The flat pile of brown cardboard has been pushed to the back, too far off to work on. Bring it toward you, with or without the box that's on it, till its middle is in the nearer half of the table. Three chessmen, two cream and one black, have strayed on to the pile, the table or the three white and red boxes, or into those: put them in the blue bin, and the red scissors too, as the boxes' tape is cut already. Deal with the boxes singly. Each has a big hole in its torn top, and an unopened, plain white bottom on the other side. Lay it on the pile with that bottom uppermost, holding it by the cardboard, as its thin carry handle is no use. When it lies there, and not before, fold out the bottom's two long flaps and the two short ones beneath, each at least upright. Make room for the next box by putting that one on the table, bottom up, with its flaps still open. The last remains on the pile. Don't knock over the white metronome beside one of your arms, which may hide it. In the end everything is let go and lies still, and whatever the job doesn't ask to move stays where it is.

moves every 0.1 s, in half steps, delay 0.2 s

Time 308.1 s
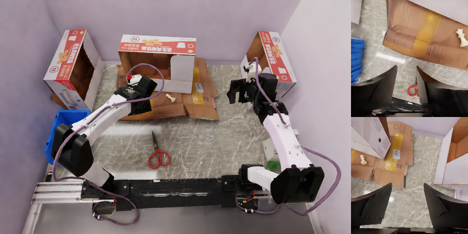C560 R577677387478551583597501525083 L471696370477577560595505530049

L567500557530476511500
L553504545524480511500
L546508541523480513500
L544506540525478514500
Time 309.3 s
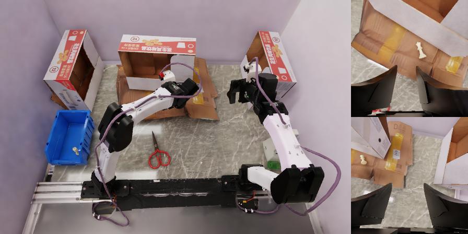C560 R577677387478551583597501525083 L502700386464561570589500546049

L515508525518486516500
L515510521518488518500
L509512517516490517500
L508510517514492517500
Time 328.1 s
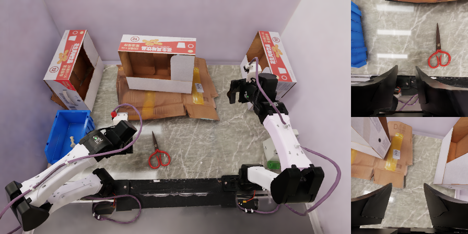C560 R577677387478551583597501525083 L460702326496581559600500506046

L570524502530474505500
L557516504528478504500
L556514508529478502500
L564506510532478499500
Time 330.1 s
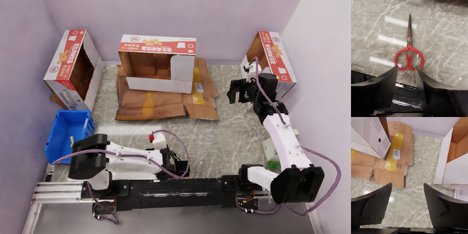C560 R577677387478551583597501525083 L493717321478565573596499529046

L505488510515504506500
L503488509515504506500
L503488509513504506500
L502490509509504505500
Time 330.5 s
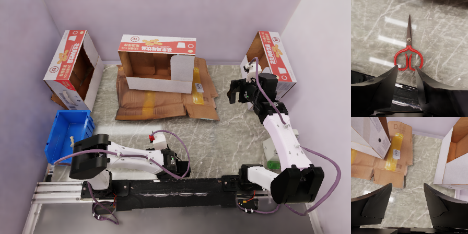C560 R577677387478551583597501525083 L494717321478564574596499529046

L500492508508502502500
L499496504
hold
hold
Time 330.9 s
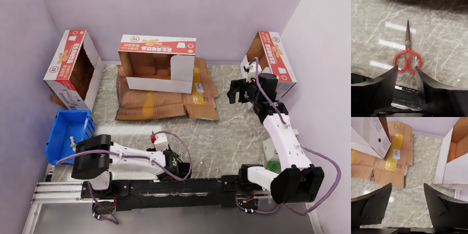C560 R577677387478551583597501525083 L494715322478560577596500528046

hold
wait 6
L500524508
L497542516
L497544516
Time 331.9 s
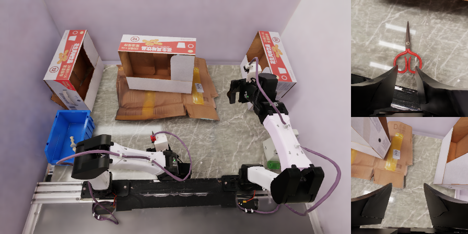C560 R577677387478551583597501525083 L494715322478559578596500527046

L492550519
L494546521
L494542521
L491540518
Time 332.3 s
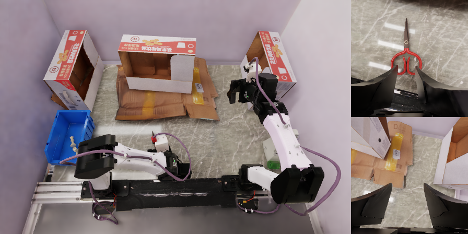C560 R577677387478551583597501525083 L495720323479559578596499527046

L493534517
L492532514
L490524514
L490522514
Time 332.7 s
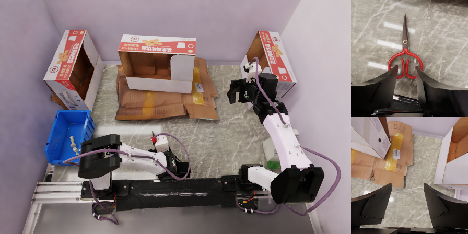C560 R577677387478551583597501525083 L495725324479560577596499527046

L488522513
L485524514
L483524514
L486518513
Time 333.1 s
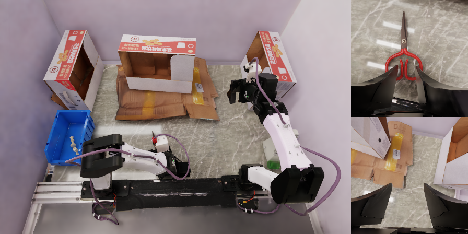C560 R577677387478551583597501525083 L495728325480560577596498527046

L486514511
L486510511
L485508510
L485508510
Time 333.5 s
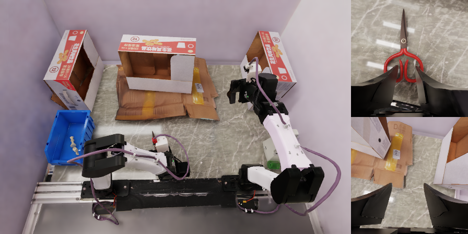C560 R577677387478551583597501525083 L495729326480560577596498527046

L483508509
L485506508
L493502504
hold
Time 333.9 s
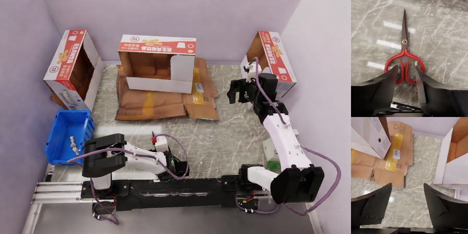C560 R577677387478551583597501525083 L494730326479560577596499527046

hold
hold
L500500500500502500460
L500500500500502500460
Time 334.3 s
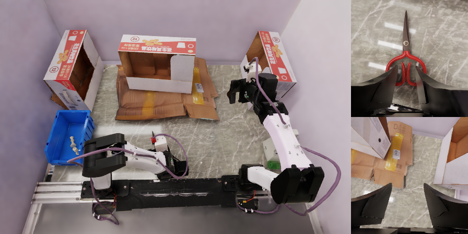C560 R577677387478551583597501525083 L493730327479559578596500527046

L500500500500502500467
L498500499498500499482
L500500500498500499482
L499500498498500499482
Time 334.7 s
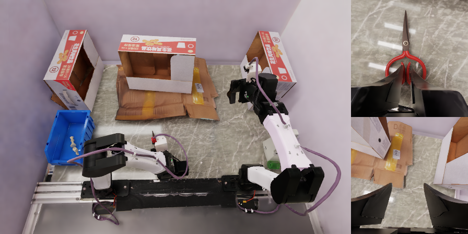C560 R577677387478551583597501525083 L494730327479559578597500526019

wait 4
L498454499
L498408499
L471384506
L452370515499498496490
L427396520497498495490
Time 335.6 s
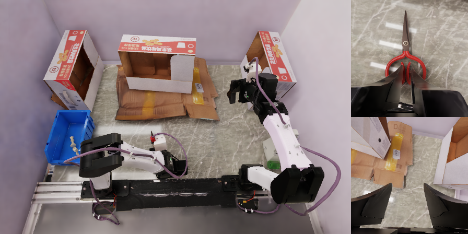C560 R577677387478551583597501525083 L492726326478560577597501526019

L412422522496498501490
L408450517494500505490
L433472507493504508490
L439472507494504505490
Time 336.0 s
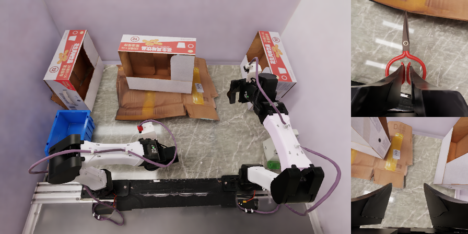C560 R577677387478551583597501525083 L483711330480562576595494530019

L440468512493506502490
L428462516494502498490
L448466514
L452466513497506497490
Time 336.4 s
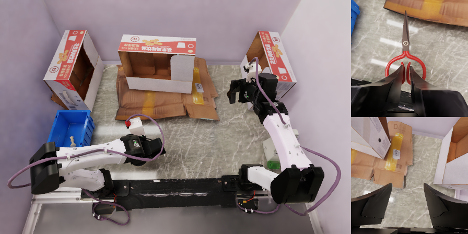C560 R577677387478551583597501525083 L470707332478564573595497531019

L449470512494508500490
L433466516494506498490
L456466514499508496490
L460466515499510496490
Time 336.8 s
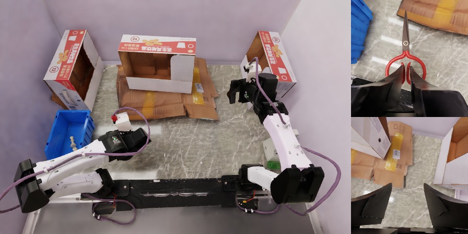C560 R577677387478551583597501525083 L459703333477567571594497533019

L461468520497512495490
L445462525497508491490
L466466523500510492490
L472458525505518489490
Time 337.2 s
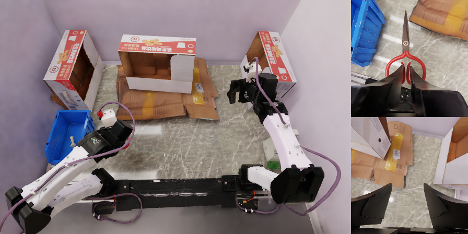C560 R577677387478551583597501525083 L447700334475570567593498536019

L473454529505522489490
L452446536506516485490
L470444539512516489490
L474434545518524489490
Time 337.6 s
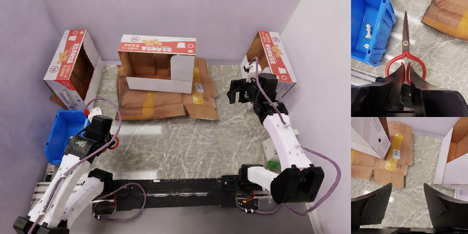C560 R577677387478551583597501525083 L436699332474574562592498540019

L470426552522528490490
L445420553522520488490
L457424554525520493490
L457428554524524497490
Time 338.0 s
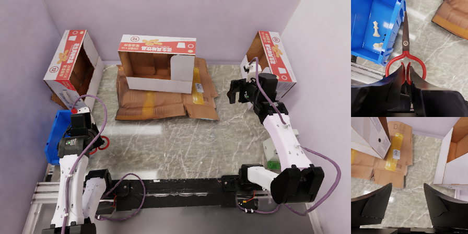C560 R577677387478551583597501525083 L427698331477579557591496542019

L447432551525524499490
L428432547523518499490
L440432547525518501490
L439440545522520502490
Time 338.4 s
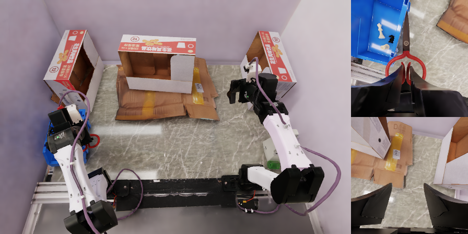C560 R577677387478551583597501525083 L418695332482581556590491542019

L431446542522518504490
L414444537521514506490
L420444539522510511490
L418448538520508516490
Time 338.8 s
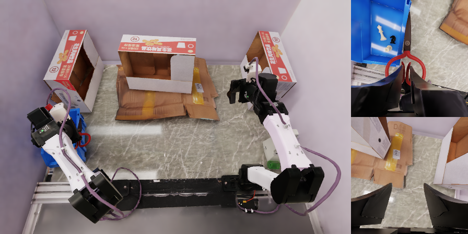C560 R577677387478551583597501525083 L410694332491583555591484539019

L412450537521504521490
L406452537520502523490
L404454536520498525490
L401454538518496530490
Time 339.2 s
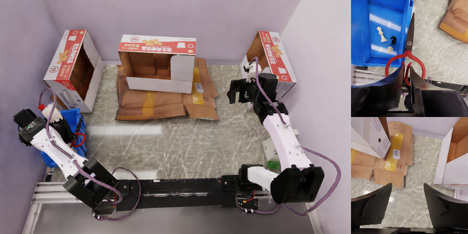C560 R577677387478551583597501525083 L406694332500583556591477535019

L404454536518496530490
L406454535516494530490
L407456533516494530490
L411456532516494530490
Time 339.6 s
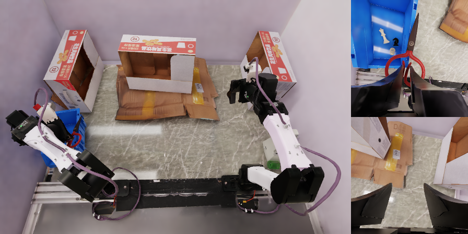C560 R577677387478551583597501525083 L402694332502583556591475534019

L418458532515494527490
L437460531515498521500
L462468529513502512500
L474470526512502510500
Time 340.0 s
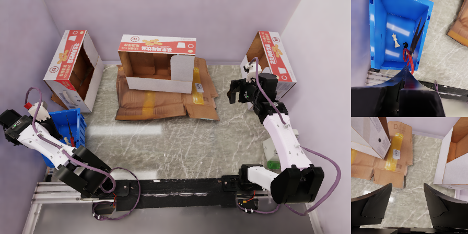C560 R577677387478551583597501525083 L394693333493582557591482537000

L476470524512502510500
L478470525512502508500
L478470525512502508500
L482472524512504508500
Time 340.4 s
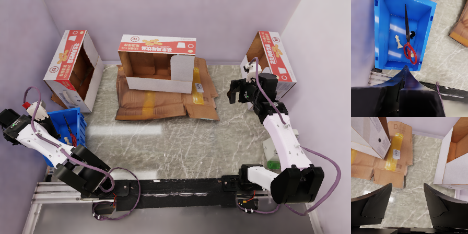C560 R577677387478551583597501525083 L392693333491582557591484537000

L491482518510504503500
L500492513508504500500
L503498509505502497500
L505500506
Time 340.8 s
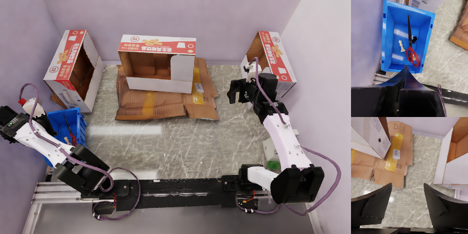C560 R577677387478551583597501525083 L389690336488579560592487536000

L504500501
L504502499
L502502499
hold
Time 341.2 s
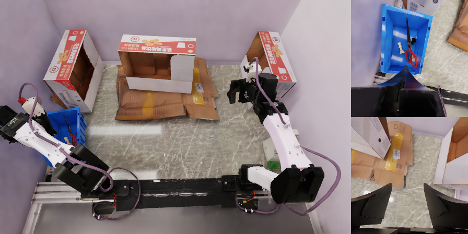C560 R577677387478551583597501525083 L389689337489578562593485535000

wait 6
L514512523497504503540
L526520547496508507540
L534530568495510509535
L537540573494510513505
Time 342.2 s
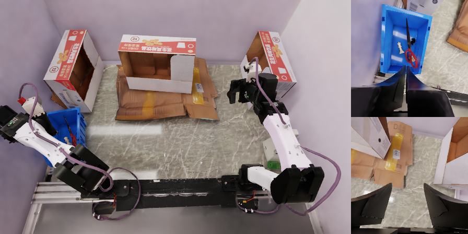C560 R577677387478551583597501525083 L390689338490578562593485534022

L529542571494504515500
L523542571493502517500
L517542570495502517500
L512544564495500515500
